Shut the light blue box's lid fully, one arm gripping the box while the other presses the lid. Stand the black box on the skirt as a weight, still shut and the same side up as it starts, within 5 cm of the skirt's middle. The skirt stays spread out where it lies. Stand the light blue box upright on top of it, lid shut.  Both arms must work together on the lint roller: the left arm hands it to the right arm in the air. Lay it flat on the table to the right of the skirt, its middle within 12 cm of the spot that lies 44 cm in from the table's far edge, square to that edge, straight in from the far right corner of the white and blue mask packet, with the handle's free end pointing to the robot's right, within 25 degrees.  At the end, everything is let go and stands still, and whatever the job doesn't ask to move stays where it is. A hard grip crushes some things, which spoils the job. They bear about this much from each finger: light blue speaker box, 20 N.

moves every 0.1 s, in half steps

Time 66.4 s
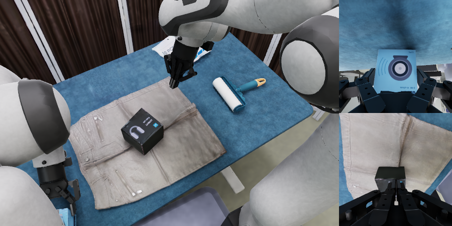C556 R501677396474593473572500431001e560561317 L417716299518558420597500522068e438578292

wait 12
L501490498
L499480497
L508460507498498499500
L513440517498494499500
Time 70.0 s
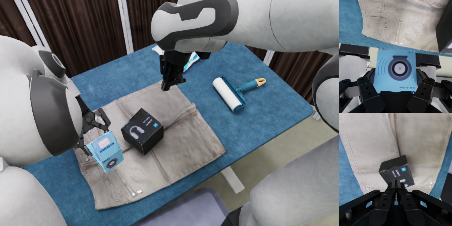C556 R494669386472595485544498410001e566558303 L448688345556558442571502570066e442578293

R498466457511530490499 L562486576500476496500
R497464454511532490499 L563490582501474494500
R498460452512536491499 L565494587503472495500
R503466460512530491499 L555494577503476495500
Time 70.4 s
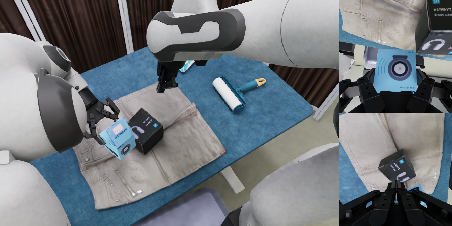C556 R491665381472596490529499404001e568558296 L455688354562557447564502577066e442580296

R500462456514534492499 L554496578504476498500
R502460454514536492499 L554496578504476498500
R504468463511530493499 L546494567504480498500
R505468464511528493499 L545494562504482498500
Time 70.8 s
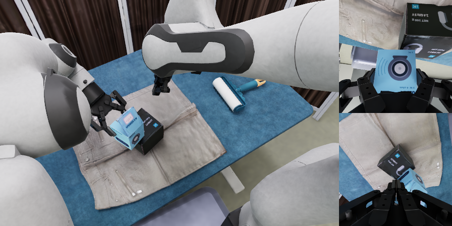C556 R488660375473596499510502400001e572559286 L461689363567558454555502583066e442583299

R508472470511526493499 L541494557504482498500
R510474476511524493499 L539494556505482496500
R510476480511520493499 L536492549505484496500
R513480487511516493499 L531490542505486496500
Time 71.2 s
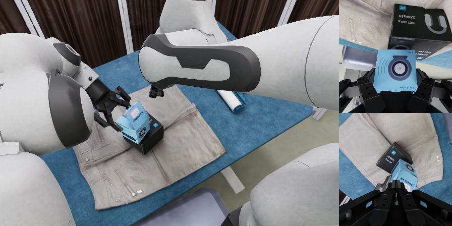C556 R486657370473596503498503400001e573560280 L465691369570558458550502586066e443585301

R515482490511514493499 L527488537504488498500
R516484493511512493499 L525488536504488498500
R516486493510512494499 L525486536504490498500
R516484493509512493499 L525488536505490496500
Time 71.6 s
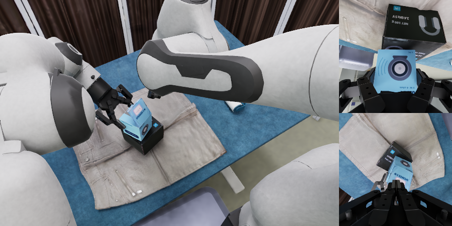C556 R485655369474596506492504400001e574561277 L467691371571558460548502588066e443586302

R514484492509512493499 L527488537505490496500
R515486495509508493499 L525488533505490496500
R516488496509506493499 L521488527504492498500
R519490500509502493499 L517486522504492498500
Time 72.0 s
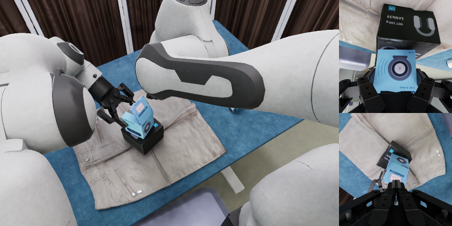C556 R485654368474596508488505401001e574562275 L468692373572558461546502589066e443587302

R521492501509502493499 L517484519504494498500
R520492502509502493499 L515482518505494496500
R520494502509502493499 L515482518505494496500
R516494500506500494499 L512486514504496498500
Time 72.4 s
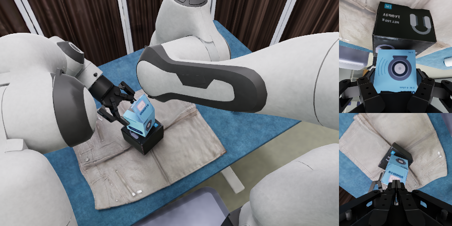C556 R486654368476597510487507401001e575562274 L469691375573557463544501590066e443587302

R510494499 L507490509
R505496499 L503492502
L501494498
L498496496
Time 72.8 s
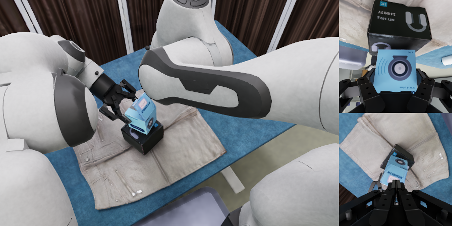C556 R487653368477597512487509401001e576563272 L470690376574557464544500590066e444587303

L498496496
L498496496
L498496496
L500496496
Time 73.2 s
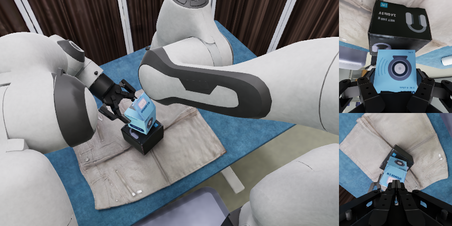C556 R488653368477597512487509401001e576563272 L470690376574557464544500590066e444587303

L500496496
L501498494
L501500494
L501500494
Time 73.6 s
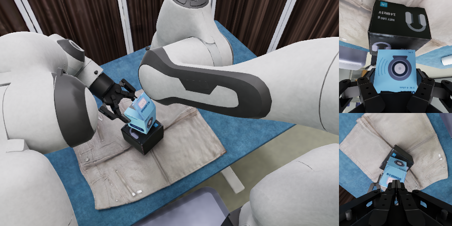C556 R488653368477597511487509401001e576563272 L470689376574557464544500590066e444586302

L500500496
hold
hold
hold
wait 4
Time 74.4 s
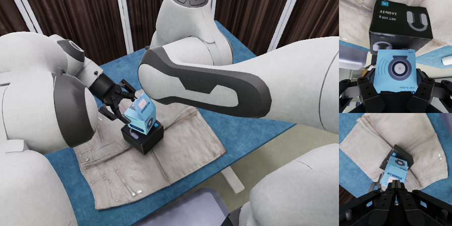C556 R487653368477597511488509401001e576562272 L470689376574557464544500590066e444586302

hold
hold
hold
R492510505 L500504500
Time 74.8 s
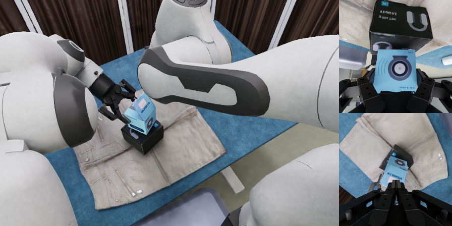C556 R487654368477597511488508401001e575562273 L470689376574557464544500590066e444586302

R483518509 L500508500
R470538515 L500514500
R460552520 L499520502
R461566519 L498526503
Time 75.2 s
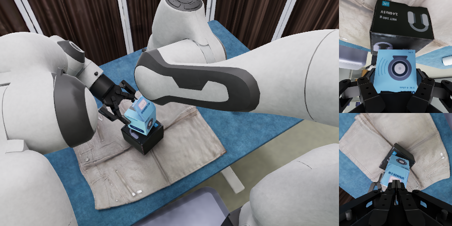C556 R485657369477597511488508401001e573561276 L470690375574557464544501590066e444586302

R466572515 L497530505
R474572512 L499530506
R479570511 L498532508
R476560513 L498528508
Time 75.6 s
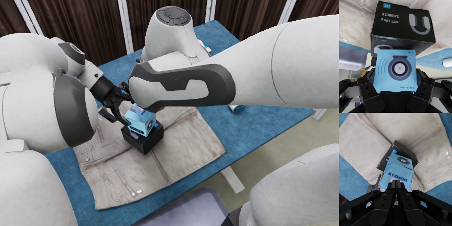C556 R480668371477597509488507401001e567559287 L470691375574558464543501590066e444586302

R473552514 L499526509
R469546517 L499522509
R465542516 L499520509
R465542516 L499520509
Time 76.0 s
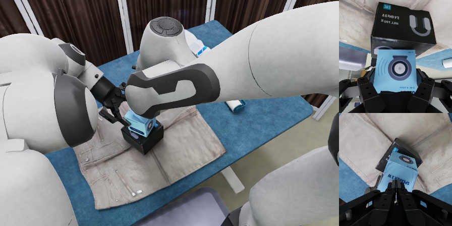C556 R477675373478597510488507401001e563559293 L470692375574557464543501590066e444586302

R467544516 L499520509
R477542512 L499518509
R483540509 L499514509
R490530506 L499506509
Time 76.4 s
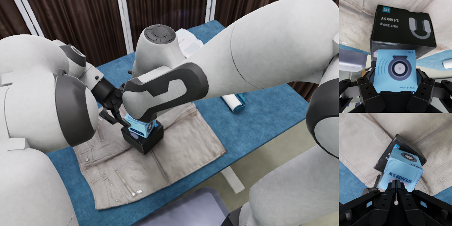C556 R474682374478597509488507401001e559559301 L470694375574557464543500590066e444587303

R492522505 L499506509
R493510503 L500506507
R495510501 L500506507
R495510501 L501506505
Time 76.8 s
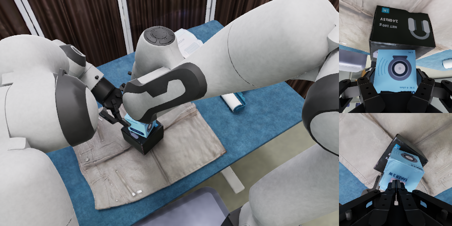C556 R474682375478597510488507401001e558559302 L470694375574557464544500590066e443588303

R495510501 L501504505
R495488501 L501504505
R495464501 L501504505
R504436505 L501504505
R515412506 L501504505
R525404505 L500506504
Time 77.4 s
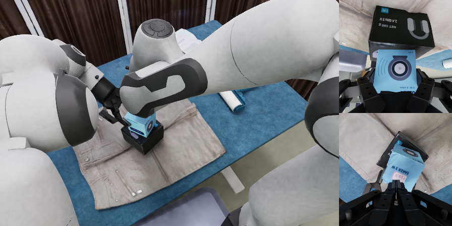C556 R473677376477597510488507401001e559559300 L470694376574557464544500590066e443588303

R552410515 L501506503
R573422522 L501506503
R582440523 L501506503
R585452525 L501506503
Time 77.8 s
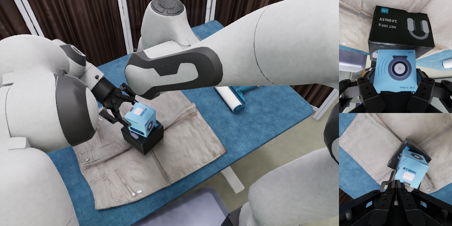C556 R480667382479597511486508401001e563558294 L470694376574557464544500590066e443588304

R579462519 L501506503
R570468511 L501506503
R559472502501496505499 L501506503
R547476495501496505499 L501506503
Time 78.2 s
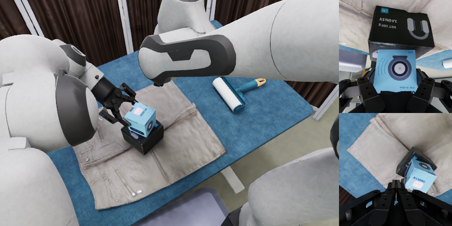C556 R489664388479597512486509401001e566558292 L470694376574557464544500590066e443588304

R538478490501496505499 L501506503
R533478487500496504499 L501506503
R531480486500494504499 L501506503
R529480487500494504499 L501506503
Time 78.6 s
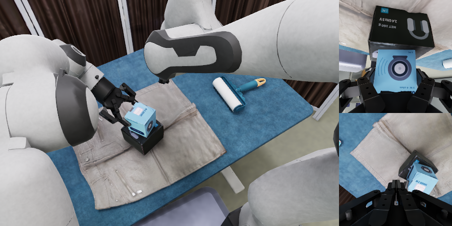C556 R493663389480597512485509401001e567559290 L470694376574557464544500590066e443588304

R529480487501494505499 L501506503
R528480489501496505499 L501504503
R526480488501496505499 L501504503
R522482483500496504499 L501504503
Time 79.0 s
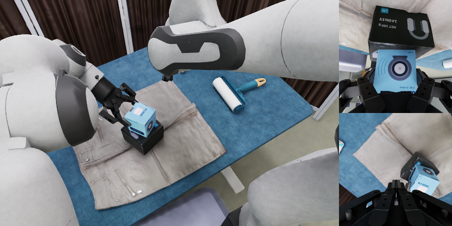C556 R495662391479597512485509402001e567559290 L470694376574557464544500590066e443588304

R517484480500494504499 L501504503
R513484478500494504499 L501504503
R511486478501494505499 L501504503
R511486478501494505499 L501504503
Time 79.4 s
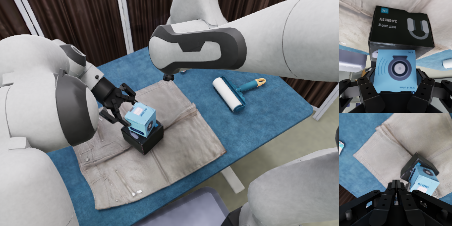C556 R496662391480597512485509401001e567559290 L470694376574557464544500590066e443588304

R510486480501494505499 L501504503
R510486480500496504499 L501504503
R505488484 L501504503
R502492489 L501506503
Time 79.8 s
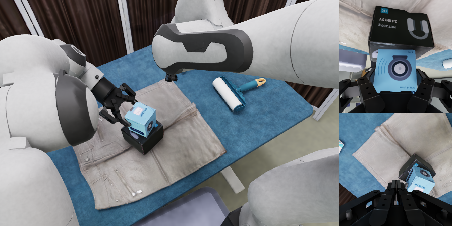C556 R498660388478597511487509401001e569559286 L470694376574557464544500590066e443588304

R499498495 L501504503
R496502500 L501504503
R495504501 L501504503
R493504503 L501504503
R493504503 L501504503
R495504504 L501504503
R495504504 L501504503
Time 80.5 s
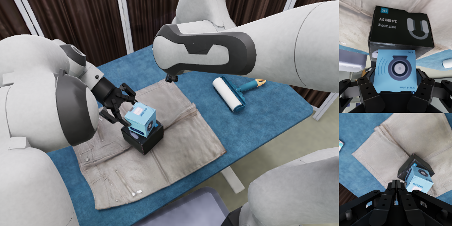C556 R498659387477597512488509401001e570559285 L470694376574557464544500590066e443588304

R497504505 L501504503
R497504505 L501504503
R497502505 L501504503
R495500504 L501504503
R494498506 L501504503
